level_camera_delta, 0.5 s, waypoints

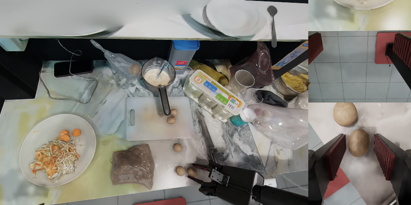R 214 589 -9, -37 91 20, 48 0 88, 39. L -278 475 -93, -1 100 -1, 100 1 8, 86. Camera 618, 10 91 41, 99 -11 0

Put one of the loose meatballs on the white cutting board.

R498505503501500501493 L500500500500500500500
